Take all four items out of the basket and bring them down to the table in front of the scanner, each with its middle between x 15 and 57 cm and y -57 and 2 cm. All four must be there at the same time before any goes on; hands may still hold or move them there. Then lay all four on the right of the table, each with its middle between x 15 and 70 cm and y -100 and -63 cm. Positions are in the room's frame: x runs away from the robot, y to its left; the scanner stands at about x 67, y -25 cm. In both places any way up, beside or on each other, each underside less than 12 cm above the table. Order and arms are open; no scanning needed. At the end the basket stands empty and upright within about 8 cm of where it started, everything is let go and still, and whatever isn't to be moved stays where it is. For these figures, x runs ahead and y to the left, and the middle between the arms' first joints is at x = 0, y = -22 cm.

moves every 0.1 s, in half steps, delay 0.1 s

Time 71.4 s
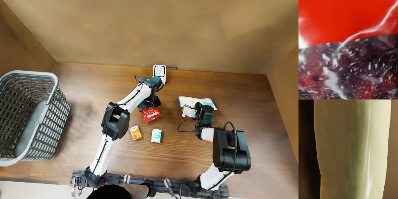C562 R576712356509547588505412547022 L501719349502600496595499532095

L503532512507500505490
L501520512507502505490
L501514512509502505514
L503512512509502505512
L501510512509502505510
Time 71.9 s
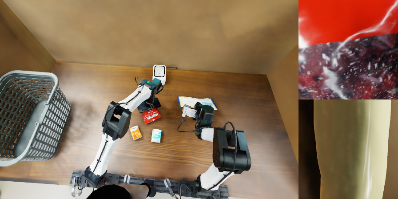C562 R576712356509547588505412547022 L501722349502600496595500532105

L501508512509502505500
L501508508507502505500
L498506504505502508500
L496506504503500506500
L496506504
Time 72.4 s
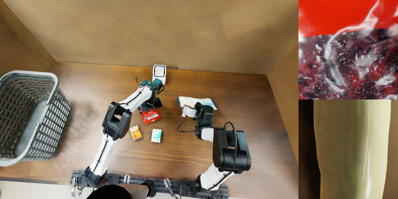C562 R576712356509547588505412547022 L502722350501600498595500531105

L496504504
L498500504
L500498504
L500498504
L502498504
L502498504
L502496504
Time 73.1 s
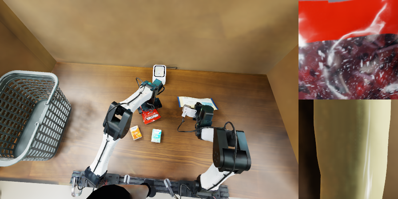C562 R576712356509547588505412547022 L501723350499600498595501531105

L502494504
L502494504
L500496502
hold
hold
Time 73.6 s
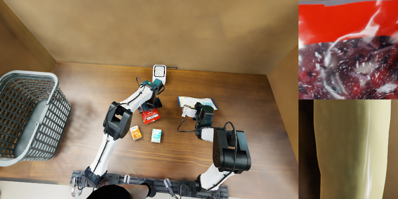C562 R576712356509547588505412547022 L501723350500600499595501531105

hold
R529486509500506500490 L505474506
R558472516500512500490 L507450511
R601452530500522500490 L509422513
R638436539504532496490 L507410509
R661428546507538493490 L479400488512504501500
R664422556511538493490 L453396470522508502500
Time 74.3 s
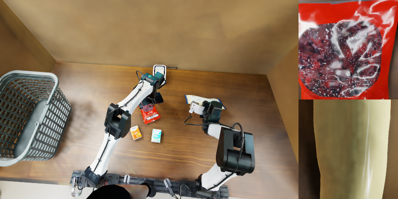C562 R595710358519553582514415552022 L502708352500600500595500531105

R661434563513532493490 L410398441539514506500
R662450556513528493490 L385390433557522504500
R662480550512526495490 L365398419559524510500
R659498547510524495490 L359416415558526516500
R643508542508520495490 L353434418556524521500
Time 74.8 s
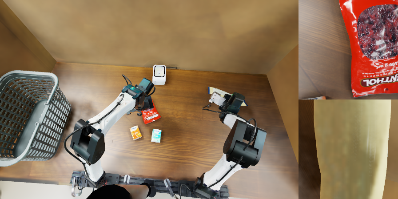C562 R629708367538551577523414546022 L484690337502594533598491520105

R628506540507518493490 L351442418556524521500
R590506533509512493490 L353440420556524521500
R557522525507508493490 L357442420558526522500
R527520513507504493514 L370448424554526523500
R517518506507504493500 L380456425549526523500
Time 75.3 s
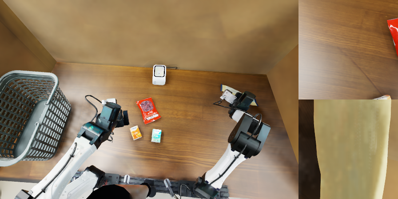C562 R645712372545547576524412540026 L454676320502572569599491506105

R512516499509504493517 L414472442536526521500
R508510495511504491508 L449486455526528518500
R503520488504502496521 L489504475511528513500
R500530482498502500518 L511514487503524510500
R501524486498502500508 L518516494499520506500
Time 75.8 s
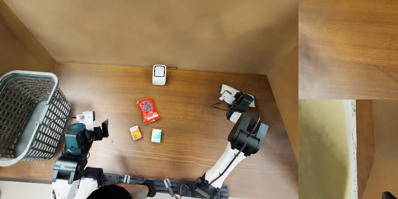C562 R645714372546542578522409535059 L440669312502557582600499499105

R503516492 L512514495500512502500
R506510495 L508512495500510502500
R506510495 L506512495500506502500
R506510495 L506508497
R504510496 L504504498
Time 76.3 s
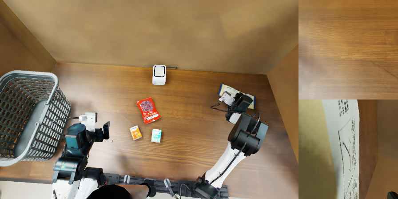C562 R645716371547541578522409535060 L441670312504558582600501494105

R504506498
hold
hold
hold
hold
R485498473
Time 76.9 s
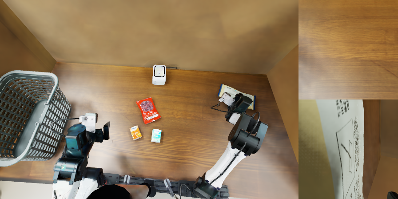C562 R645717370547542578522409536060 L441671312504558582600501494105

R469498447
R452492424
R446484417
R446448419498500500505
R446412423500500500505
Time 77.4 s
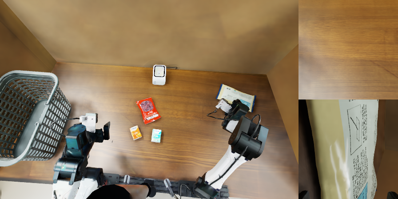C562 R636717356547543577522410536062 L441671312505557582600501494105

R431394436493506511506
R419392452488514521500
R400416468481524536508
R385440479477532549507
R388448489477540552510
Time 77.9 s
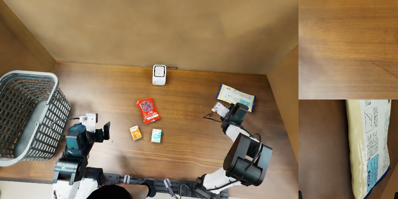C562 R617708341540570559543429556073 L441671312505557582600501494105

R391436499481546552507
R387434499483550552509
R381440498483550554506
R373458492480552558510
R362478483472550563507
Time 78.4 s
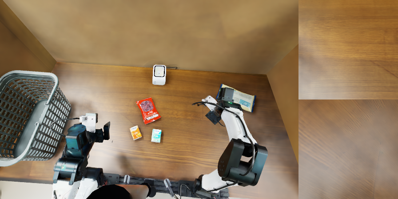C562 R593700334523594526576466555089 L441671312505557582600501494105

R345488473481552554505
R332486468490554539500
R324484451495556527500
R327482437496558519500
R335480420495560515500
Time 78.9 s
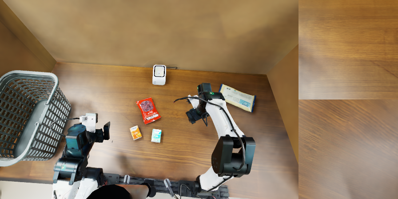C562 R560701326507599509593491535093 L441671312505557582600501494105

R341480413497560512500
R344484409495562511500
R346486407493562509500
R355492412493564509500
R361500417491566509500
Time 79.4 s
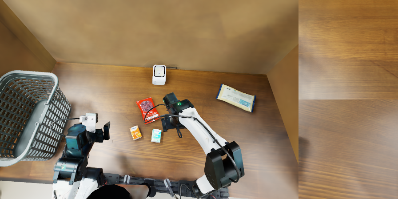C562 R527700311505600505600495508093 L441671312505557582600501494105

R402522443493552507500
R434544466492538505500
R468534483496524502500
R488518479494514501500
R492504483496508500500
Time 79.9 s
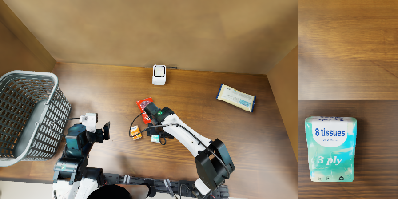C562 R514706305503600502599497487093 L441671312505557582600501494105

R492500485
R492500485
R492500485
R495500488
R497498492
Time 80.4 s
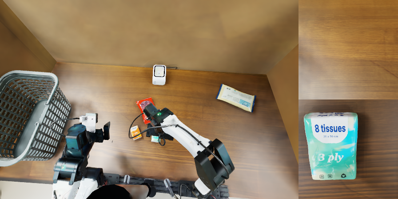C562 R513706304503600501599497485093 L441671312505557582600501494105

R499498494
R500498496
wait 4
R494512517
R487526531
R485542536
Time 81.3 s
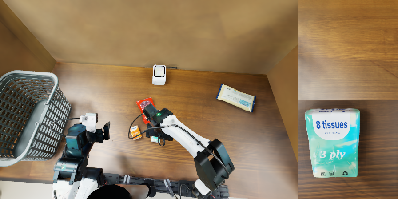C562 R513707304503600500599497485093 L441671312505557582600501494105

R486548538
R489546531
R492546525
R500544516
R507546505
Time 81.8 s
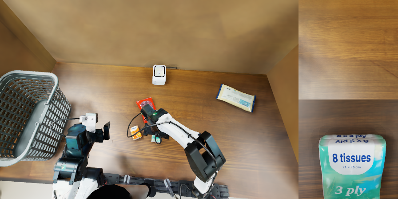C562 R509716308501600502599499485093 L441671312505557582600501494105

R508544503
R508540503
R508530503
R508522503
R509516505
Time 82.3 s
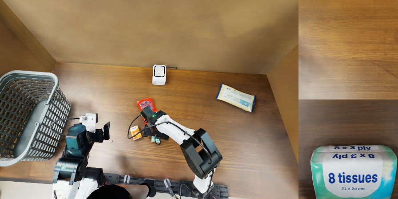C562 R509721308502600501599498485093 L441671312505557582600501494105

R509514505
R509514505
R509514505
R506512503
R504506504
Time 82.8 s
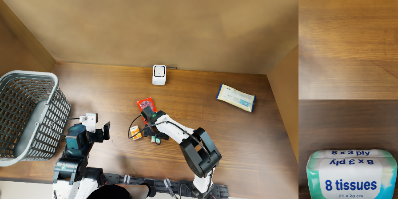C562 R510722308503600501599497485093 L441671312505557582600501494105

hold
hold
hold
hold
R500500502500500500460
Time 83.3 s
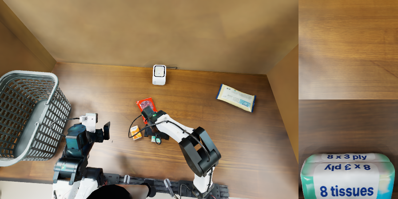C562 R510723309503600500599497486093 L441671312505557582600501494105

R498498502500500500460
R498498502500500500460
R498498502500500500460
R498498502500500500460
R498496502500500500460
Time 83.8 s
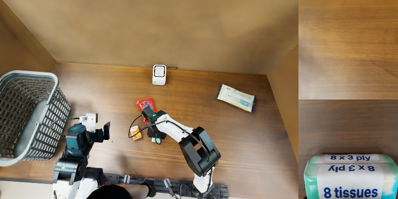C562 R510723308503600500599497486046 L441671312505557582600501494105

R498496502500500500460
R496462502
R496428504
R521390510504504504490
R542360518509510507490
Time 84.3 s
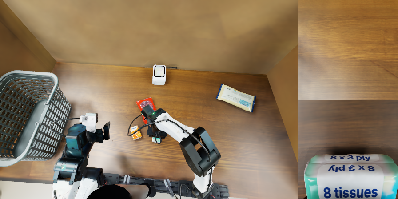C562 R512717307506600495599493485046 L441671312505557582600501494105

R587376528513522509490
R618410533515530509490
R645446522508534503490
R655466507502532500490
R657476503500530500490
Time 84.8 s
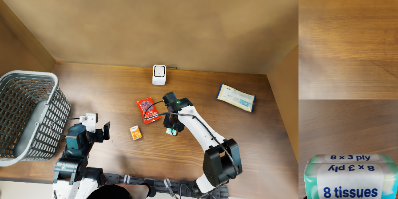C562 R538700315502600500592498461046 L441671312505557582600501494105

R657478503500528500490
R655484501502526500490
R651486503502526500490
R649490505504526500490
R650494513504526500490
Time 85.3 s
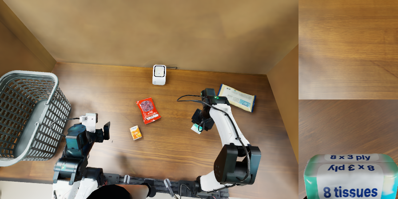C562 R573698317502600499578498438046 L441671312505557582600501494105

R650504517502526500490
R651512519500528500490
R649514520500528500490
R649516520502530500490
R626526514502526500490
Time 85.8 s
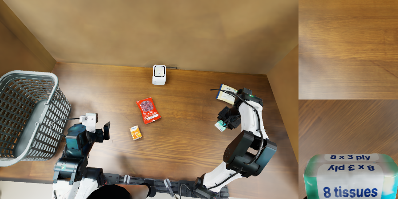C562 R607702322502600499560498420046 L441671312505557582600501494105

R606536512500522500490
R561556510500512500490
R533572509
R508568503
R493566491
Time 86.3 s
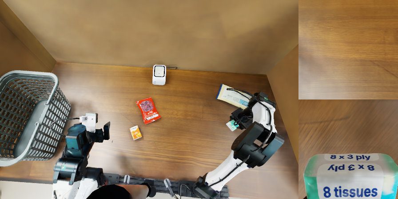C562 R622713324503600500551499414046 L441671312505557582600501494105

R491556487494500505490
R493546487
R493530489
R493520489
R493512491498498502540
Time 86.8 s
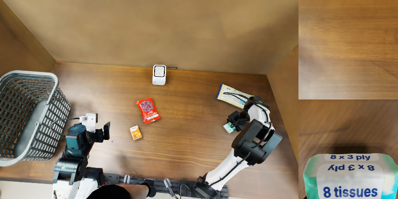C562 R622721324502600499551498414046 L441671312505557582600501494105

R493510491498498502540
R491510489498500502538
R493508491498500502509
R493504493
hold
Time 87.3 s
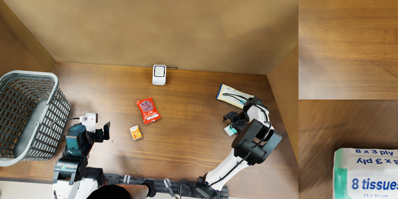C562 R621722323502600498552498414091 L441671312505557582600501494106

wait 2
R500496502
R500496502
R502496502
R502496502
R500496502
R502496502
R500496502
R500496502
R502496502
R502496502
R500496502
R500496502
R502496502
R505470508
R509444513
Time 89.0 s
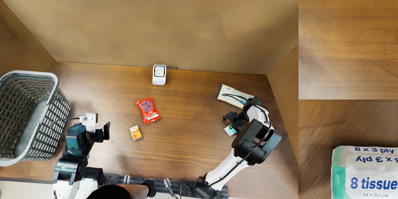C562 R621722322501600497552497414091 L441671312505557582600501494106

R512406517
R514384519506500495500
R465388509510488495500
R422400504513474493500
R368436491512460497500
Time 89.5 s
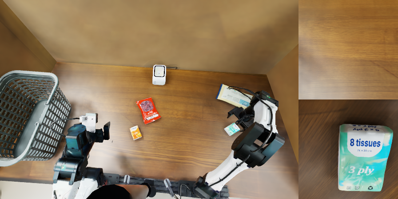C562 R619703323503600501554499416091 L441671312505557582600501494106

R332472486506448499500
R324500483504446502500
R327506483504446500500
R331502480506448499500
R333500480508448499500
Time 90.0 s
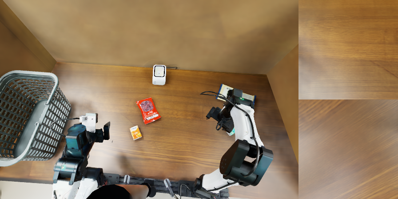C562 R582698319503600507581502442091 L441671312505557582600501494106

R333500480508450499500
R333504478506452499500
R335506476500454498500
R339506474496456496500
R343508475491458493500
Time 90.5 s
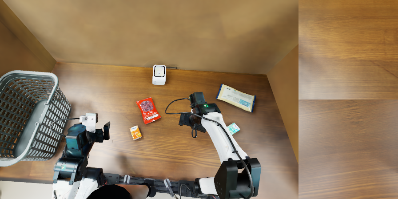C562 R546697315498599513598505480091 L441671312505557582600501494106

R345508479491458491500
R342508485491458489500
R342508485491456489500
R340508486491456489500
R340510488491456489500
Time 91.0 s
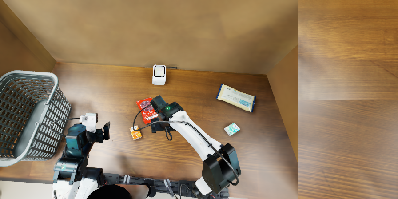C562 R511697310498600507599501515091 L441671312505557582600501494106

R348520489491454491500
R357528492493452491500
R397548498493466493500
R428564503495480494500
R466552503497492494500
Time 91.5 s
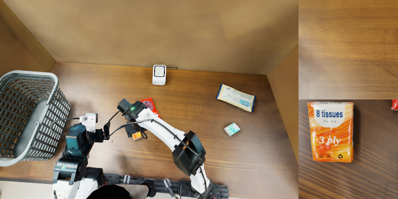C562 R486702308501600502592499540091 L441671312505557582600501494106

R480532504
R484514500
R486512499
R486512499
R486514501
